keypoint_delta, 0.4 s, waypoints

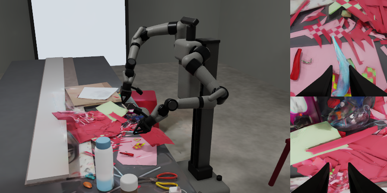R -142 706 1832, -23 97 -3, 13 0 -99, 27. L -53 748 1482, -76 64 9, 13 1 99, 24. Camera 841, 0 34 94, 100 0 0

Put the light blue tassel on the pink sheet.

R533507356492499495507499489 L559514437501501499502502508
